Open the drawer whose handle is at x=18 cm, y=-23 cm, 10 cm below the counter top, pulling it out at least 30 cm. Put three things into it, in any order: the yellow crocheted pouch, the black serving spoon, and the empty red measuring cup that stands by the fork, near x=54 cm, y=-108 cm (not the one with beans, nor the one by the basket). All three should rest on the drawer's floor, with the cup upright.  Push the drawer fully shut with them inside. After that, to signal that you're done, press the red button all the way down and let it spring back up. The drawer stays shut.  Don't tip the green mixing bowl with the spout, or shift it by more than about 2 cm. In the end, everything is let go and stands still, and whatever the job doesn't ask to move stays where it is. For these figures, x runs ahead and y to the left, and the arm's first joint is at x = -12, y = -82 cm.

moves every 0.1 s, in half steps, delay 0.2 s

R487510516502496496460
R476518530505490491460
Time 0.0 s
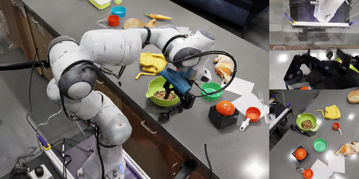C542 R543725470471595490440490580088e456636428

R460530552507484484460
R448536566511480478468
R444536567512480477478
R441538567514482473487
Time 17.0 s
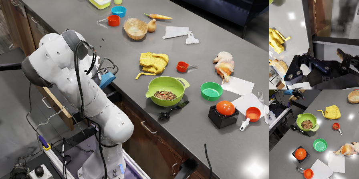C542 R468770554525589538422541453089e444638446

R580462577493498514500
R581460581492498512500
R582458586493498511500
R584458589493498511500
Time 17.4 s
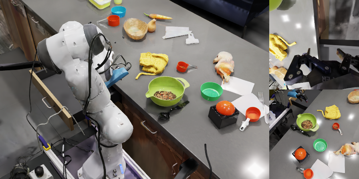C542 R480769559518594530417531453089e456634455

R587456589493500511500
R588456590495500512500
R590456589495500512500
R590458589496500511500
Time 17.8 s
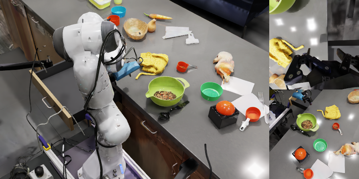C542 R491768565513597522414522454088e467633462

R590458589495500512500
R591458591495502512500
R590458592495504512500
R590460592495506512500
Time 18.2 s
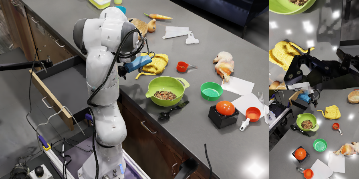C542 R505766573506599514412512453088e485635469

R591460591495506512500
R591460591495506512500e592546545
R590460592493506511500e582550549
R588458593493506511500
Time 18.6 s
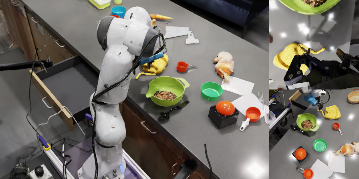C542 R516765579500600507410503456088e501639474

R581454591494502508500
R564456580
R559456574500500503500
R552454569501498502500
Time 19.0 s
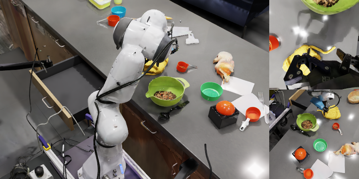C542 R528765585493600499408493461088e513647480

R551450564503498500500
R547448563504498499500
R543448558506496498500
R538448555506496498500
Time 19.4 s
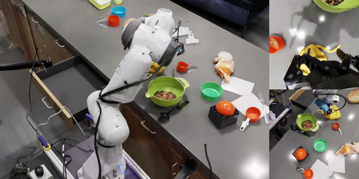C542 R534765590488599494408486464088e519654485

R535448551506494495500
R534448550506494495500
R532446548508494494500
R531446547508494494500
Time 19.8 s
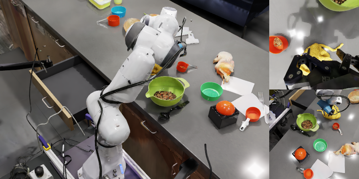C542 R537765592486599492408484465088e522657487

R529446544508494494500
R523446540509494492500
R519446539511494494500
R517446536511494494500
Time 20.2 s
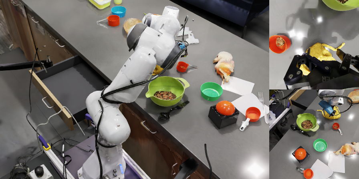C542 R540765594485598491408482465088e523659489

R515446534511494491500
R515446534511494491500
R512450527509494492500
R509464514505496493500
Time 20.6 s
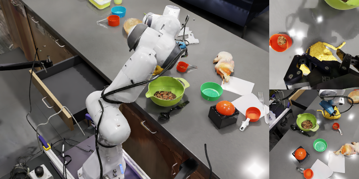C542 R541763596485599493408483464088e523660490

R505478503
R503492495
R499500493
R498504494
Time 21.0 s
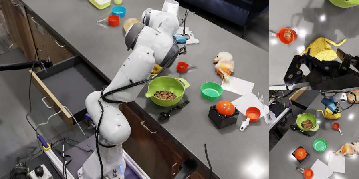C542 R542758599488599495408487462088e521659490

R496506495
R495504497
R493504498
R494502499
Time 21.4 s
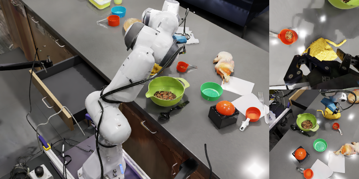C542 R542758598489599494408487462088e521658490

R494502499
R497500500
hold
hold
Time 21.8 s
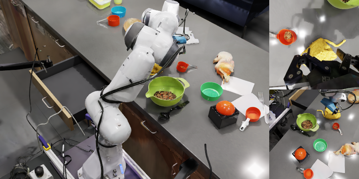C542 R542758598488599494408487462088e521658490

hold
R501502502
R501506502
R501536502
R501560502
R502566506
R505572512
R506568516
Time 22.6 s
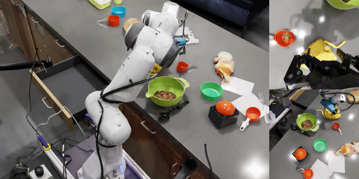C542 R541762597487599493409485462088e521659490

R507560518
R507554518505500496500
R508546519505500496500
R508538519505502496500
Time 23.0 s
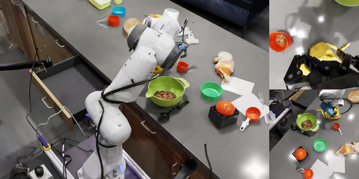C542 R541771596486599493409484462088e524662491

R507534518503502495500
R507534518503500495500
R507534518503500495500
R507534518503502495500
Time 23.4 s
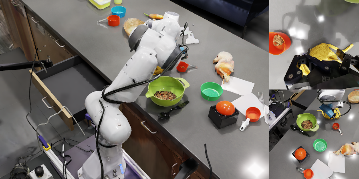C542 R541774596485599493409484462088e524663492

R507528518503502495500
R507524518503502495500
R507518518503502495500
R507516518503502495500
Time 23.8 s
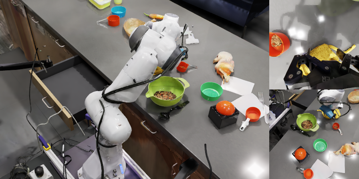C542 R541776596486599493409484462088e525664493

R507514518503502495500
R507514518503502495500
R504514515
R503510510
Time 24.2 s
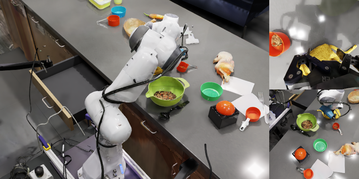C542 R541777597487599494409486461088e525665493

R504506507
R504500505
R504496505
R503496503
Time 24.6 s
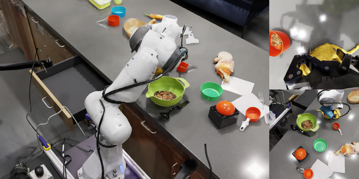C542 R541779598488599495408487462088e525666494

hold
hold
hold
hold
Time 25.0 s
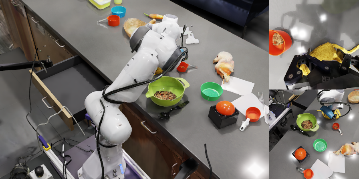C542 R542779599488599495408487462088e525666494

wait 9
R500498497500500500460
R500498497500500500460
R499498498500500500460
R499498498500500500460
R497500497500500500460
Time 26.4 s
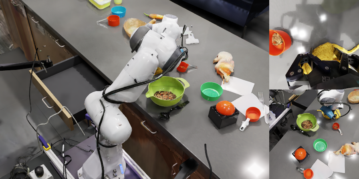C542 R542778599488599495408487462068e525666494

R496502498500500500460
R493502498500500500460
R493504498500500500460
R493504498500500500460
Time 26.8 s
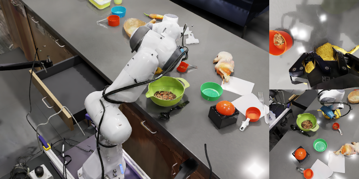C542 R542778599488599495408487463054e525666494

R493504498
R493494498500498500490
R493484498
R493454498500494500490
R492426496500490500490
R466396500501486502460
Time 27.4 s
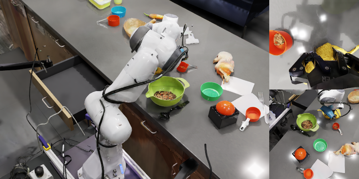C542 R542778599488599495408487463053e525665494

R445372499501482502460
R426394499501480502460
R417426497501478502460
R413460492498478501490
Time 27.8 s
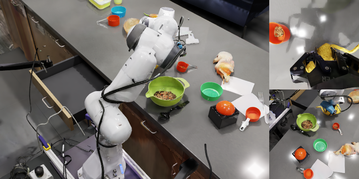C542 R534765601489599494411487457048e521661493

R411482493498480501490
R412490495500482503490
R412490498501484502490
R415488501501486502490
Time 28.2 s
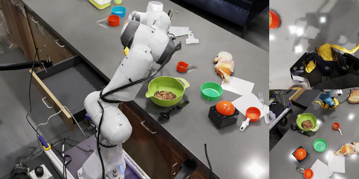C542 R519762601489599492415487449048e517657493

R414486506503488500490
R414486509504490499490
R415488511504490499490
R414488512507490499490
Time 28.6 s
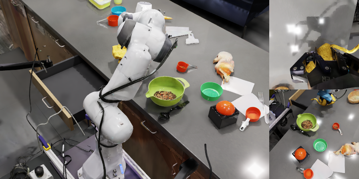C542 R504763601489599490420485442048e513657495

R418490514507490499490e464484507
R418490514506490498490e464486507
R416490515506490498490
R418488517506492498490
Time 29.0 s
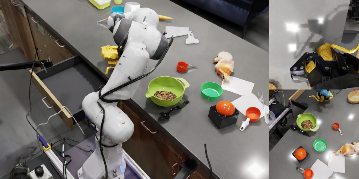C542 R491764602489599489423484438048e510656497

R419490518507492499490
R420492520507492499490
R421494521507492499490
R420496522507490499490
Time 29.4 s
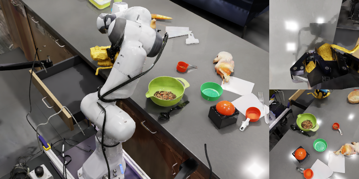C542 R474764602490599488428485433047e505656500

R417498525507490499490
R417500528506490501490
R415502532506490501490
R413500536505490503490
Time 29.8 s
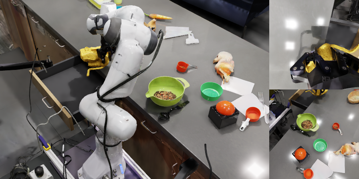C542 R460765602492599488432486428047e500657503

R411500537505492503490
R413500539504492502490
R413500536504492502490
R414500535504490502490
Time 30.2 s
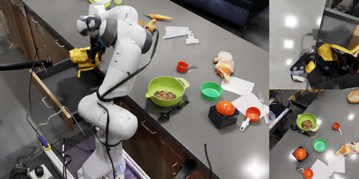C542 R447766603492599488436486425047e496659506

R416500533501490502490
R416500533500490500490
R419502534500490500490
R425520531500492500490
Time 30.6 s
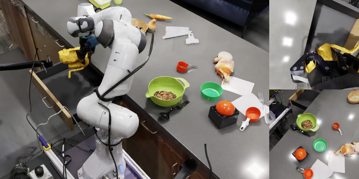C542 R432767604492599489441487421047e490663511

R433540529500494500490
R445552528
R465568527
R479580528
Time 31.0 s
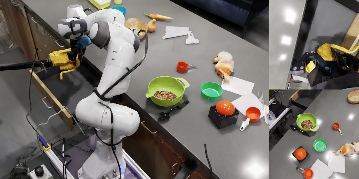C542 R419771605493599489445487417047e484668515

R490586529e480552529
R494590531e482552528
R493590529505500503490
R490582529505500503490
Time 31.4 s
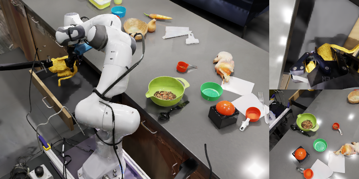C542 R415784605494599487446486417047e481675520

R492558530505500503490
R494548531505500503490
R496540532507502502490
R497536531507502502490
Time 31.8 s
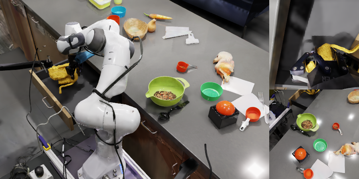C542 R414797604494599486446485417047e479681523

R497532531507502502490
R496526529507502502490
R499520530507502502490
R499518530507502502490
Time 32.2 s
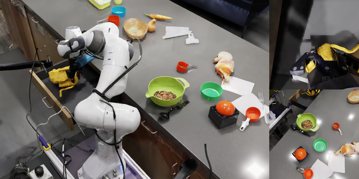C542 R413804604494599486446485417047e478685524

R499516530507502502490
R499516530507502502490
R499516530507502502490
R500510528507502502490
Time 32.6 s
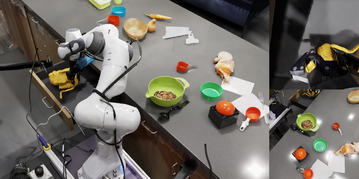C542 R413807604494599486446485417047e478687525

R500504528506502501490
R502502530506502501490
R500502528506502501490
R502502527504502502490
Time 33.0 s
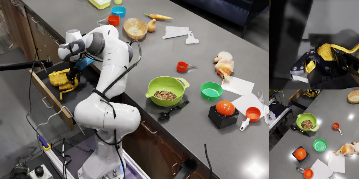C542 R413808604494599486446485417047e478688525

R502502527504502502490
R502500524
R501500517
R501498510
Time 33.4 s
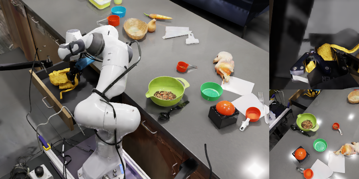C542 R413808606494599487446486417047e477689526

hold
hold
hold
hold
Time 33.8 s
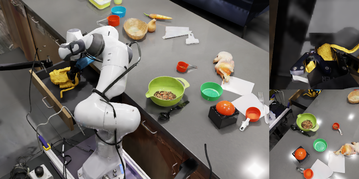C542 R413808608493599488445487417047e477690526

hold
hold
hold
hold
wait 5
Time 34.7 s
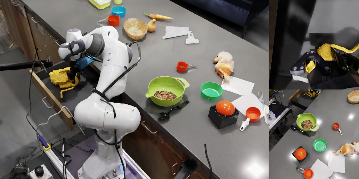C542 R413808608493599489446487417047e477690526

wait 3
R500498497500500500529
R500498497500500500529
R500498497500500500529
R500500497500502500521
R502490496500502500512
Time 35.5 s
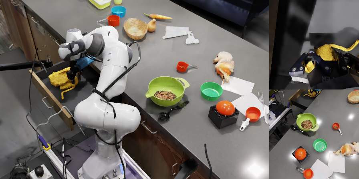C542 R413808608493599489446487417063e477689526

R501480494
R503444495
R506410495
R516372492497512500500
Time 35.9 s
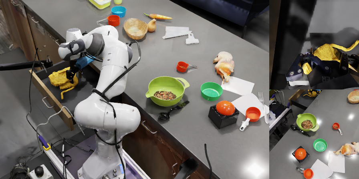C542 R413807609493599489446487417075e477688525

R530348486496520498500
R554342474496530495500
R570348462495536494500
R588378440494538492500
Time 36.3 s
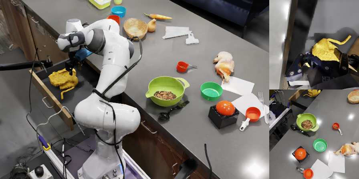C542 R414790611491599492442489419075e479679522

R596404425492538494500
R595438414493540495500
R589458413495540494500e525404411
R571472423499536496500e513418419
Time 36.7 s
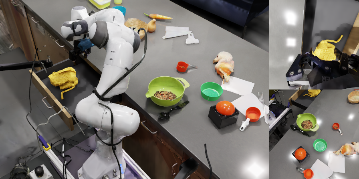C542 R426771607492599494430490430075e485664512

R564476426499534496500
R565476428502532496500
R569474430502532496500
R573472429502530496500
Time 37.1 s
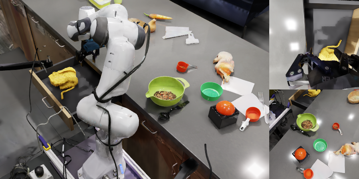C542 R439766596492599493418490444075e489652500

R572472427502530496500
R569472430503530497500
R566472429503530497500
R567470431503528497500
